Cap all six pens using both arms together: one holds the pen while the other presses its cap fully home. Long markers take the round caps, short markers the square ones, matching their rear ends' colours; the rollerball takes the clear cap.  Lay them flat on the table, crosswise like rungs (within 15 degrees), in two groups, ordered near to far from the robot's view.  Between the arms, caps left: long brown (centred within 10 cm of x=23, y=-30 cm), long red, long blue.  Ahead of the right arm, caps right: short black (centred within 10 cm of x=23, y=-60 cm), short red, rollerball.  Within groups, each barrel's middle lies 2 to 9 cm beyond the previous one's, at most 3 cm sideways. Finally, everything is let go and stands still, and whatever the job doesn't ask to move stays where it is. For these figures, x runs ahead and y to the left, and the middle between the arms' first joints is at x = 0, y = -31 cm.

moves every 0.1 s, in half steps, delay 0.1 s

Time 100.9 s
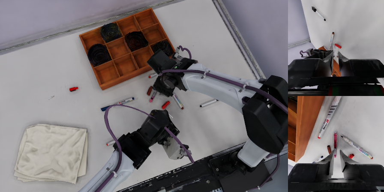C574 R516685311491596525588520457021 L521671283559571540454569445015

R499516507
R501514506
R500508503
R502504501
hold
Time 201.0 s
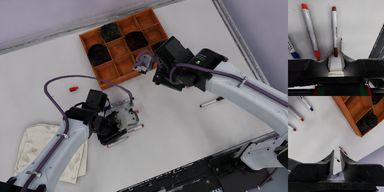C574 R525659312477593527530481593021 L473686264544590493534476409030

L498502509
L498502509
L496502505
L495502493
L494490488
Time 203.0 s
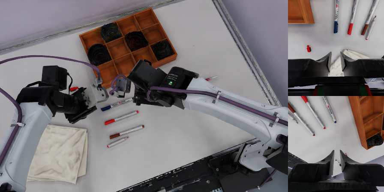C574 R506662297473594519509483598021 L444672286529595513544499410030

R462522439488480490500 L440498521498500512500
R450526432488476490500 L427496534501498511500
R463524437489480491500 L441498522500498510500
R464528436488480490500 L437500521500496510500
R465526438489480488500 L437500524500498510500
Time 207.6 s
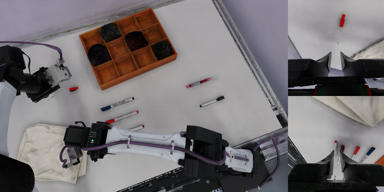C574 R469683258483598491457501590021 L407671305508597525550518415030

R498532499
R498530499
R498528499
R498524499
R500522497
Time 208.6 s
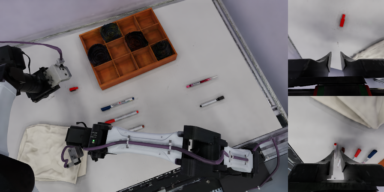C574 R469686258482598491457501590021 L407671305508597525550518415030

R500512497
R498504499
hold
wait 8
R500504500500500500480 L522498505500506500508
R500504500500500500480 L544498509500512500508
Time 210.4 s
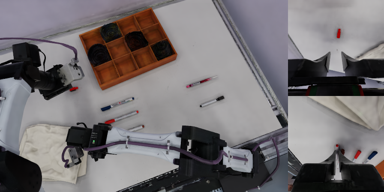C574 R469688259482598492457499590008 L418673309510596525540519410038

R505490497 L543536504498512499500
R505474497 L524526499498506499500
R505446497 L512516497
R507418498 L511512493
R514408511493512499493 L511512493
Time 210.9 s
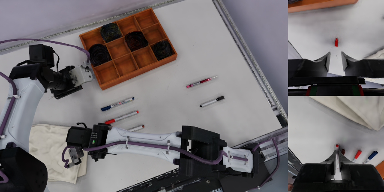C574 R469687258482598491457500590008 L424676310511596525536520409038

R522410527489524501493 L512512492
R539424544482536501493 L511510493
R545420556478548503493 L509506495
R547416569478554505493 L508502499
R544414566477556507493 L506500499
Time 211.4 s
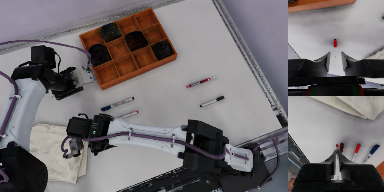C574 R472682262483597485468509594008 L425678309512596524535518408038

R542418557478554508493
R538424551477554510493
R538428551477554510493
R532428556477554512493
R528428558477554512493
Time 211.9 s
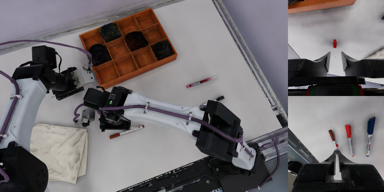C574 R481679273478595478499522598008 L426678309512596524535518408038

R528430558479554514493
R526434557479554514493
R529436557479554514493
R526436557479554514493
R525438556482550513493
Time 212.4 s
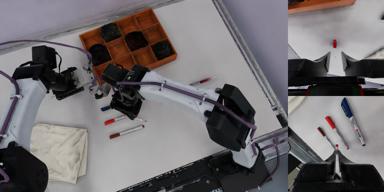C574 R487677283470592474528535589008 L426678309512596524535518408038

R516440541486538512493
R512440536488534511493
R510442529490530512493
R512444530491528511493
R513442531493526512493
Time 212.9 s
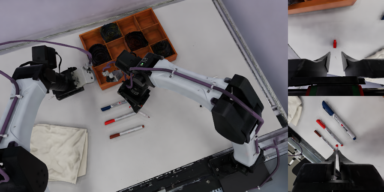C574 R491677290463589472545544578008 L426678309512596524535518408038

R509440533496524512493
R509442527497522510493
R508442525497520510493
R508444525497520510493
R508444525497518510493
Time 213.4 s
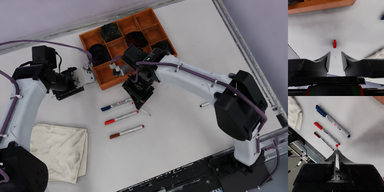C574 R493677293460587471553547570008 L426678309512596524535518408038

R505442522500516510493
R503442518502512510493
R502442514502508510493
R503442512502506510493
R502442514502506510493
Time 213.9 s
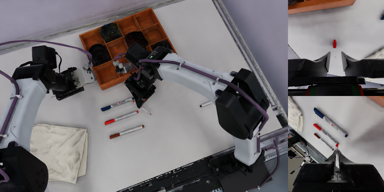C574 R494678294458586472556549567008 L426678309512596523535518408038

R502442514505506509493
R503446512504506508493
R501458508503504505493
R502478501
hold
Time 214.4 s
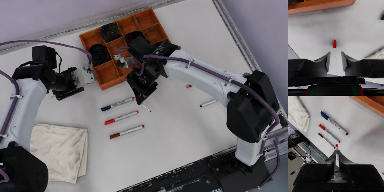C574 R494670296453585475555550567008 L426678309512596523535518408038

R500504497
R498504499
R497504500
R497506500
R497508500
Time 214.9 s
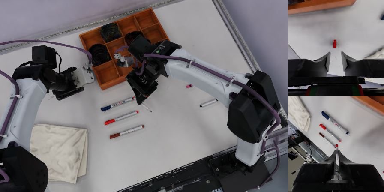C574 R494669296453585475556550566008 L426678309512596524535518408038

R497506500
R499506502
R499508502
R500508503
R500508500
R500508500 L503506505500502500500
R500508500 L507510511500504500500
R502508501 L509522515
R500508503 L510532516499506502500
R500508500 L510528510
R500506500 L508526512
L504520514
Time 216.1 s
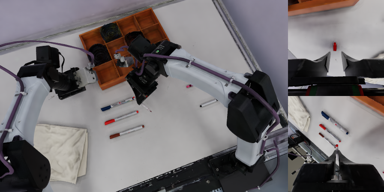C574 R494670296454585474556550566008 L426682310513597521533516407038

L502520514
L502524510
L502528507
L503526505
L503528502
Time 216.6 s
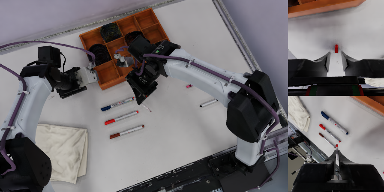C574 R494670296454585474556550566008 L426683313512596523532518407038

L503528500
L504526498
L504522495
L505520494
L503518493
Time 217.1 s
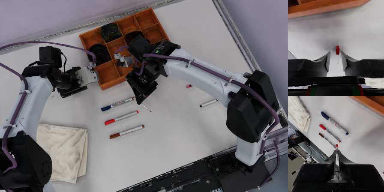C574 R494670296454585475556550566008 L426685314512596524532519407038

L503518493
L503518493
L503516493
L504510495
L503506500
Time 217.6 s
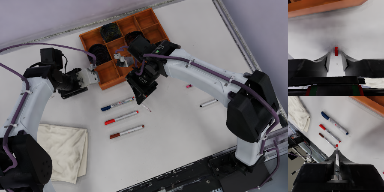C574 R494670296454585475556550566008 L426687313513596523532518407038

L503504500
L503504500
L503504500
L503504500
L503504500
L503504500
L503504500
L503504500
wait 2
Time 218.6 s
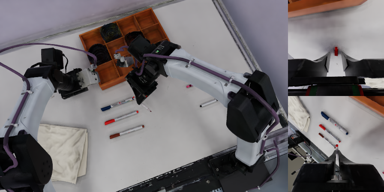C574 R494670296454585475556550566008 L426687313512597523532518407038

L502506501500500497461
L502506501500500497461
L500506500500500497476
L500506500500500497488
L500506500500500497488
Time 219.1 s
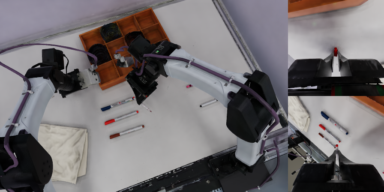C574 R494670296454585475556550566008 L427687313512597523532518407012

L500506500500500497488
L501490498
L502474494
L503444490
L505414484
L502404468501496493490
L498394458503490490490
L495396445506484487490
L491408431504480483490
L491424416502470476490
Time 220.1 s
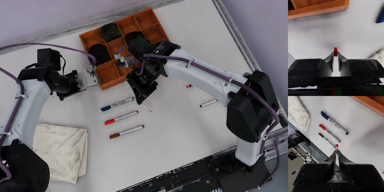C574 R494670296454585475556550566008 L429680307516596521533515407012

L490434407498464470490
L494442431499470476490
L503438436501468473490
L511438432501466470490
L510448436500470472490
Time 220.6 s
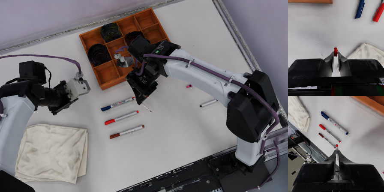C574 R494670296454585475556550566008 L428675292526594520548506412012

L510442436501464470490
L514440437501462467490
L526444423497458462490
L530442424498454458490
L535442431498454458490
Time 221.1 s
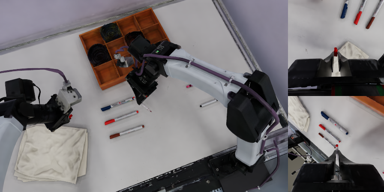C574 R494670296454585475556550566008 L431671278539589523563492423012

L541446436498454455490
L545450447499454456490
L549452452498454455490
L552454460498454455490
L556454468498454455490
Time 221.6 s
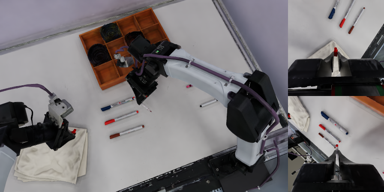C574 R494670296454585475556550566008 L439668264552580530576472442012

L561458475498452455490
L562460480498452455490
L567460490501452454490
L570460499501454454490
L576462507501454454490
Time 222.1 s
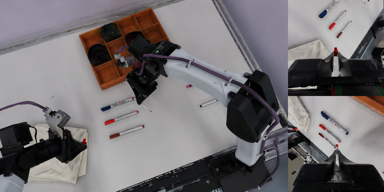C574 R494670296454585475556550566008 L451667256560569541580451465012

L580462515501456454490
L582464525499454453490
L583464533502452453490
L583464543502450453490
L580464554502448456490
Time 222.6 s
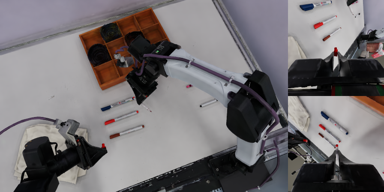C574 R494670296454585475556550566008 L468668252566556551571431485012

L548458562505454468490
L546454570509452469490
L550458576509450469490
L547468563508456473490
L553468565507456469490
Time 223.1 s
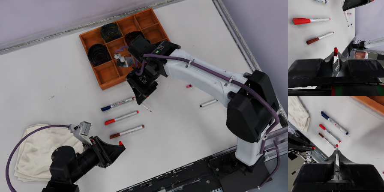C574 R494670296454585475556550566008 L483670254565548559559419502012

L551458577511450468490
L540456575514456470490
L548456572514456470490
L549450580516454467490
L562452586515452466490
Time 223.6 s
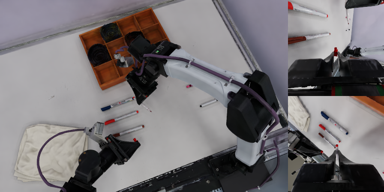C574 R494670296454585475556550566008 L495673258560545566549414515012

L571450587514454463490
L548432590520456465490
L542424592523458465490
L535430584521462468490
L540440578518468471490
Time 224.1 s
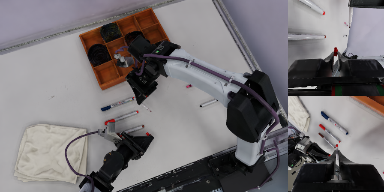C574 R494670296454585475556550566008 L507676265553541574537410523012

L537446568516472474490
L525444561516474477490
L519444556515476478490
L517446552513478480490
L517450549512480482490
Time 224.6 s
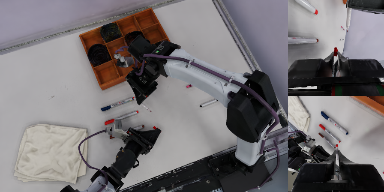C574 R494670296454585475556550566008 L513676270550537579529408525012

L517452547512482482490
L517454547511482483490
L517454547512482484490
L513452541512484484490
L508454537511486486490
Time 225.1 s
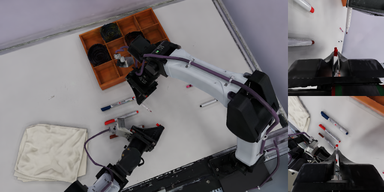C574 R494670296454585475556550566008 L516676273548535580526407526012

L503454535513486487490
L503454535513488487490
L503452535513488487490
L504452534513488487490
L502456530512490489490
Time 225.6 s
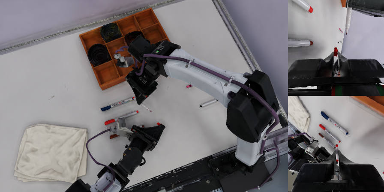C574 R494670296454585475556550566008 L516675274547534582524406525012

L499468520508492493490
L497482510504496495490
L496490505
L499490502
L501492498
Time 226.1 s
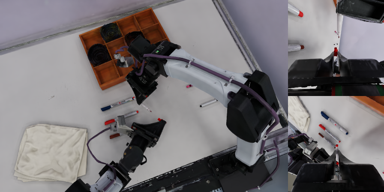C574 R494670296454585475556550566008 L517671277545529585519404523012

L501494498
L501494498
hold
hold
hold
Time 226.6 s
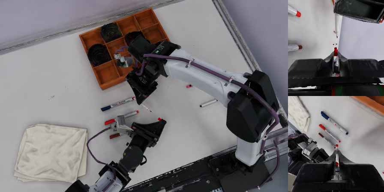C574 R494670296454585475556550566008 L517670277545528585518404522012

hold
L500504497
L500504497
L500504497
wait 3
L495502503
L491500508
L484498513
L481496518
L483496515
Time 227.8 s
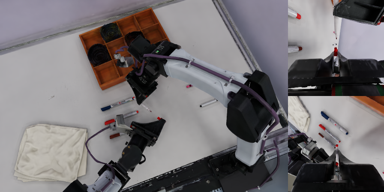C574 R494670296454585475556550566008 L516670278545527585517404522012

L487500513
L488504511
L490506510
L490506510
L490506510
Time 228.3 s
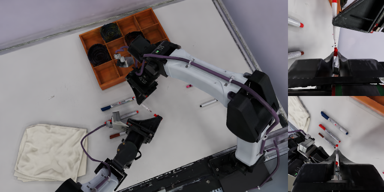C574 R494670296454585475556550566008 L513669280545527585516404522012

L494506508
L495506506
L498506503
L500506503
L499504504
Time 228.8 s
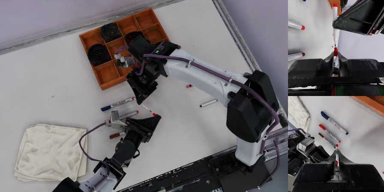C574 R494670296454585475556550566008 L512669281545527585516404522012

L498506503
L498504503
L499502504
hold
hold
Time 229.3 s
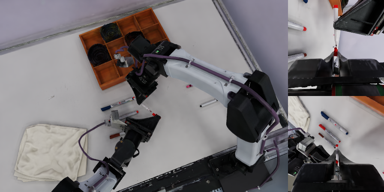C574 R494670296454585475556550566008 L512669281545528585518404522012

hold
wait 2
L497500500
L496498502
L495498503
L495498503
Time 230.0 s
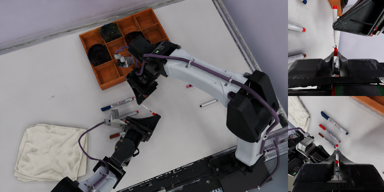C574 R494670296454585475556550566008 L512669282545528585518404522012

L495498503
L495496503
L493496505
L492498507
L493498505
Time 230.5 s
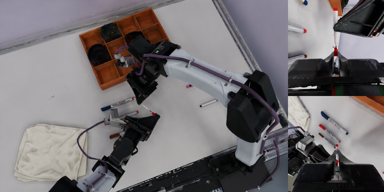C574 R494670296454585475556550566008 L511669282546529584518404522012

L493498505
L496500502
L496500502
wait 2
L495500503
L493500505
L491500505
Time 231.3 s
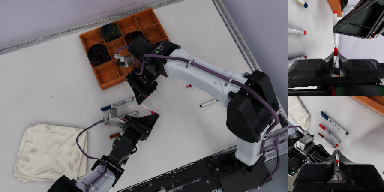C574 R494670296454585475556550566008 L510669283546528584518404522012

L491500505
L489500507
L488500508
L489500507
L491500508
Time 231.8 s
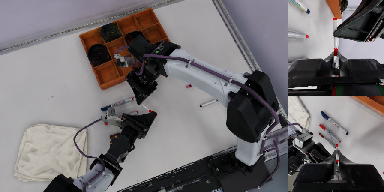C574 R494670296454585474556550566008 L508669284545528585518404522012

L491500508
R505502497497500498493 L490500510502498501490
R509502492495500496493 L486500512502494501490
R509504492497500495493 L486500512502494501490
R507504491497500495493 L487500510502494501490
